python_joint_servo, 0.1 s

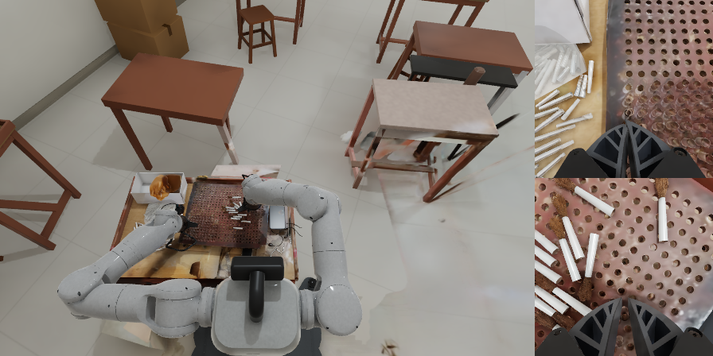R joints 13 -92 -48 -70 152 39 -23, 480 38 75, 17 9 -98, 53 -85 2, 8. L joints 62 -10 -39 -113 -107 39 35, 406 335 68, 42 -4 -91, -6 -100 2, 3. Camera -129 -11 1255, 56 -1 -83, 1 -100 2
right.servo_j([0.223, -1.603, -0.839, -1.219, 2.653, 0.674, -0.395])
right.gripper.move(0.008)
left.servo_j([1.085, -0.172, -0.687, -1.969, -1.869, 0.685, 0.619])
left.gripper.move(0.003)

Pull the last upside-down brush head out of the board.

right.servo_j([0.231, -1.601, -0.838, -1.229, 2.658, 0.673, -0.398])
right.gripper.move(0.016)
left.servo_j([1.077, -0.167, -0.694, -1.978, -1.889, 0.698, 0.634])
left.gripper.move(0.000)
